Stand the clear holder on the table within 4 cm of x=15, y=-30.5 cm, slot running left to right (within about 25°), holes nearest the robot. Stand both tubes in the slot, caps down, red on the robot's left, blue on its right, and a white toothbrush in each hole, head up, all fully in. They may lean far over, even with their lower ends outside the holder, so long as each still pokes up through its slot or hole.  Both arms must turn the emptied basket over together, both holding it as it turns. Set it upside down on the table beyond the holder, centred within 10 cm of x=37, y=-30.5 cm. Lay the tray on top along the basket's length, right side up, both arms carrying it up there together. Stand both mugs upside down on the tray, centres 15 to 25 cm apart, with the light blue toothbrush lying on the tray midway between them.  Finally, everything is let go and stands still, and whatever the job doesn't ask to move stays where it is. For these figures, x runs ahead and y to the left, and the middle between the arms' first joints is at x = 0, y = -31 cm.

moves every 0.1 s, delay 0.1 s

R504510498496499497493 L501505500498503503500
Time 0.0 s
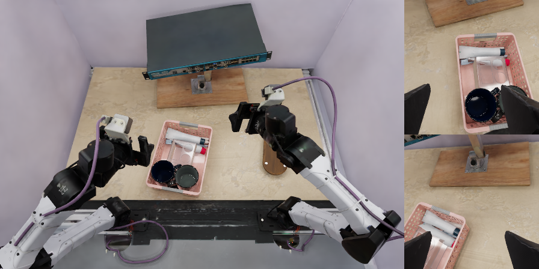C561 R538670364468536588593527524088 L455670338532538587595490470089

R508520497492497495493 L502510501495507506500
R513533495487496491482 L503516501492511509491
R517543494484494489487 L505522501490515513491
R512542493484494489491 L508519499491516512493
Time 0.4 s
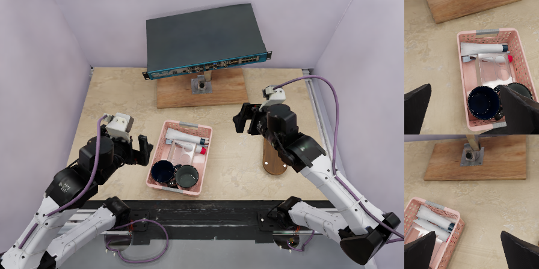C561 R541674363469542585594525522074 L454673339532543585595493468083

R512545491483493489487 L511518497491518512493
R512545490482492488487 L510516496491519512493
R512539491485493490491 L507512497493516510495
R514542490484492489487 L506512498493516510494
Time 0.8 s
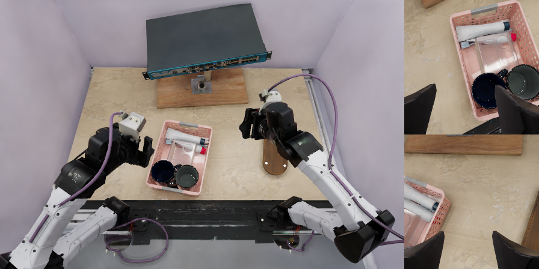C561 R545686362471558576596519523057 L456681340537556574590500456074

R515544489483492489487 L506510498493517510494
R513538491485493490491 L505506498494516509495
R514541490483492489487 L505508499493516510493
R514542489483492489487 L505509498493517511494
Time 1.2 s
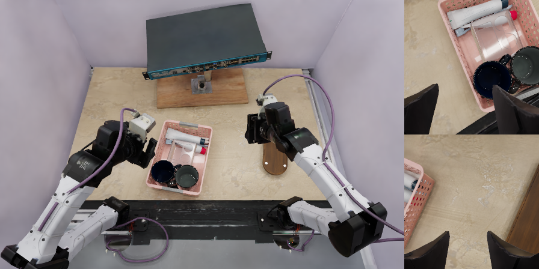C561 R550697360474572564596513525043 L457686340539567563583505444067

R514537490485493490490 L505507498494515509500
R516540489484493490486 L504508498494516509494
R516541488483492489487 L504509498493516510494
R515536490485493491491 L503506499494514508495
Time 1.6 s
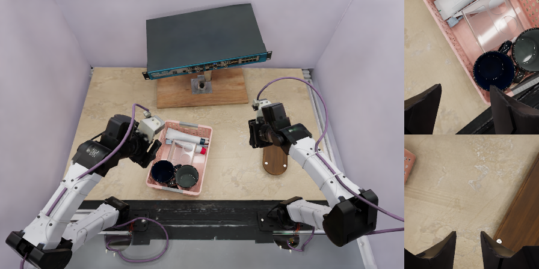C561 R554708358478583552596507528024 L458692340539576552574507433059

R516540489483493490489 L504508499493515509493
R517540488483493490490 L504510498493517510494
R515534490485493491493 L504507498494515509500
R514532489486494491493 L504508498493516510494
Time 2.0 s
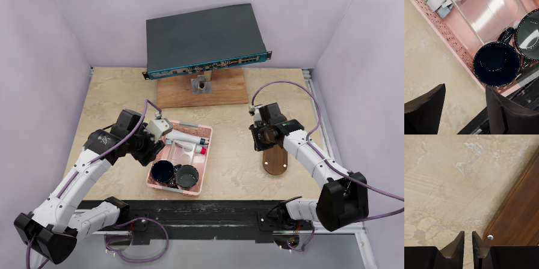C561 R558719356484592537594503533008 L459698341535585539565508424051

R513528490487494492493 L505511497491518511494
R511519492491496494500 L506514497489521513489
R509513492493498496500 L505516497489521513493
R507505493496499498500 L504510496492517510495
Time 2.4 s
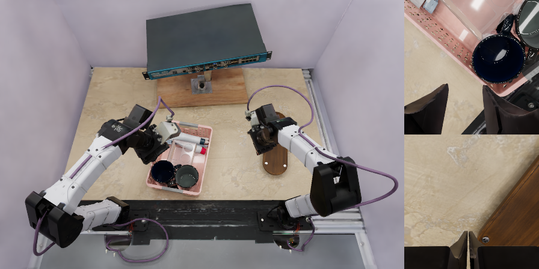C561 R561727355488596526593501537000 L460703342529592525552507415041

R505503494497499498500 L502506496494514508494
R505503494497500498500 L501503497495513507494
R505503494497500498500 L501503499495512507500
R504503495497500499500 L501504498495511507500
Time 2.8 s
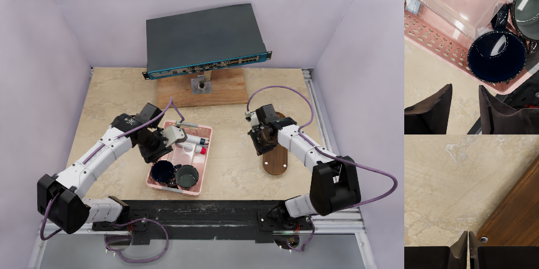C561 R561727354489596526593501538000 L461708341524596514540504408034

R503502496 L500501497496509506500
R502502497 L500500497496508506500
R500501498 L500500498496508506500
L500501498495508506500
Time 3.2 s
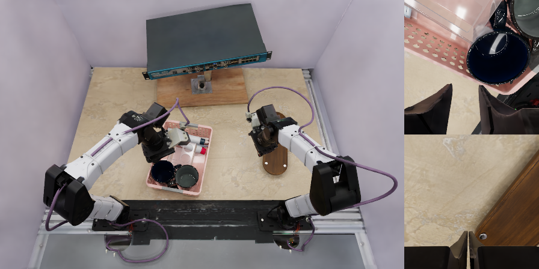C561 R562727353490597524593501538000 L462710342520598509533502406034

L499499497496507505500
L498496496498505503500
L498494496499504502500
L499493496499503501500
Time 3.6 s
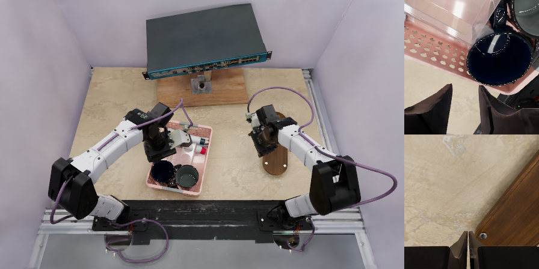C561 R562728353490597523593501538000 L462712342517598505529500404034

L499493496
L499493496
L499494497
L499496497
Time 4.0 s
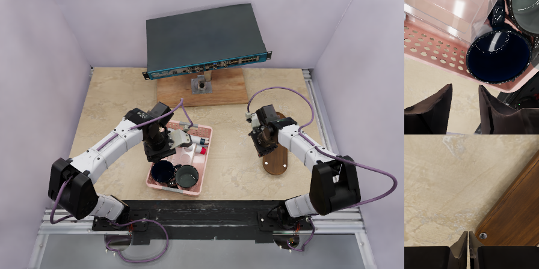C561 R562728353490597523593501538000 L462711342517598505528500404034

L499498498
hold
hold
hold
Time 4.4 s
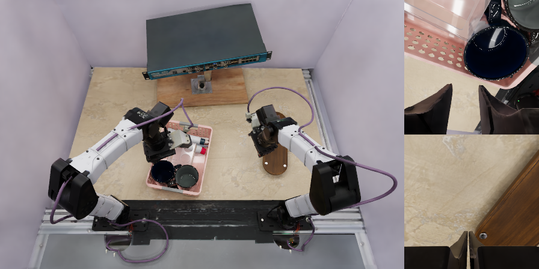C561 R562728353490597523593501538000 L462711341516599504527499404034

hold
R501511504 L505509501501503500495
R502522507 L510517501501507500495
R505533509501501500500 L512527502500509500500
R507537510502502500500 L511536502499509500500
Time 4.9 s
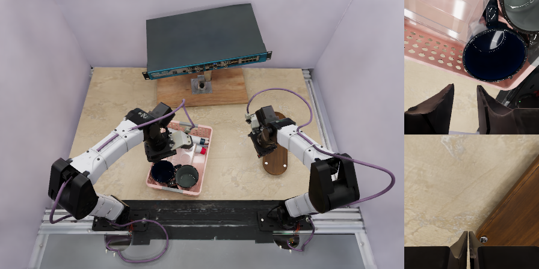C561 R563731353490597521593501538000 L463711341516599504523500403029

R518524508504504500500 L506540502499506501500
R527511506505506501500 L505539503500503500500
R535501502505507501500 L505535504
R538496497505507501500 L504534505
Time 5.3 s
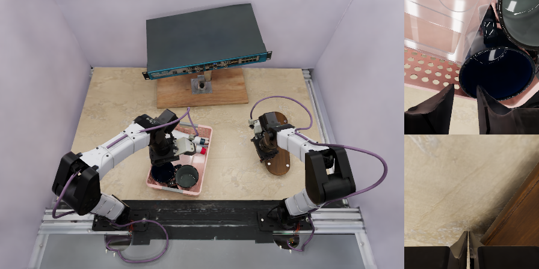C561 R569740352492598520595501532000 L465721341515599502517499401029

R537494495505506501500 L503526504
R536494495505506501500 L502518502
R537496497504506501500 L501511501
R538497497503506501500 L500509499
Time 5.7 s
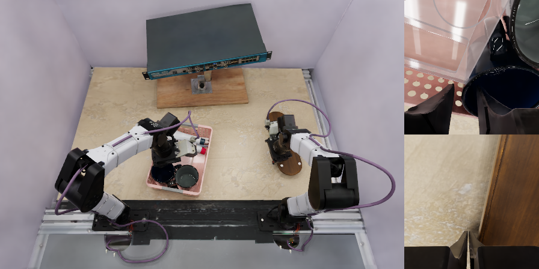C561 R581740350495597523598500522000 L466726342516599503517500401029

R530487499502505501500 L498509498
R523477499502503500500 L498509497
R510466511504501500514 L498508497
R504456526507502500508 L499506498
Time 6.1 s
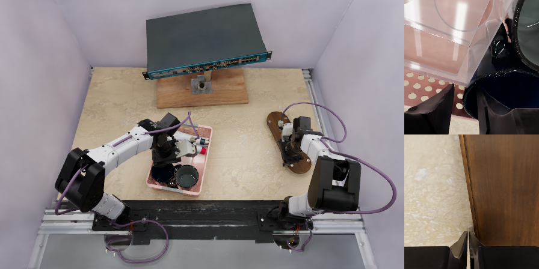C561 R591739348496598522599501514000 L466727342516599503517500401029

R501457532508503500507 L499503499
R502469538508506500504 L500501500500500500471
R503484539507509501507 L500500500500500500471
R505494545506511500506 L500500499500500500482
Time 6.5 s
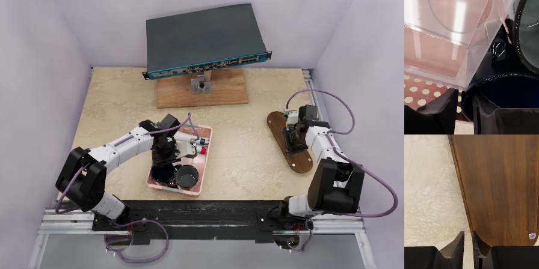C561 R592729357498596529599499511011 L466728342516599502517500401013

R504495540506510500500 L500500500500500500494
R506490548510510499509 L500500500500500500494
R507487553512511498509 L500500500500500500494
R508487560513512498507
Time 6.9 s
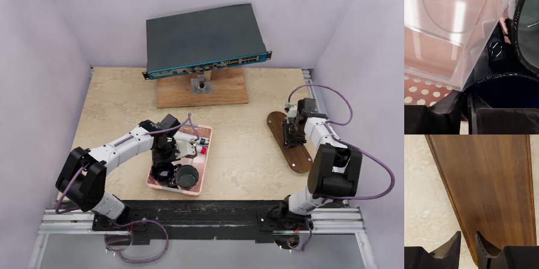C561 R593730365499596529600501503019 L466728342516599502517500401007

R507489551512510498500
R507489551512510498509
R507488552512511498509
R508487560513512497507
